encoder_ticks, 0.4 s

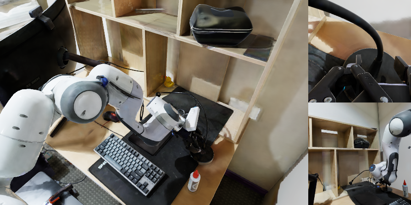R joints 4 49 -24 -97 -67 149 -58, 673 -310 71, 20 -75 -63, -96 -27 2, 56. Camera 66 -426 886, 61 41 -68, 55 -83 0
2092,2606,1774,941,1288,3746,1384,56

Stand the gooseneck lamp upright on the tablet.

2078,2611,1779,949,1293,3769,1379,56
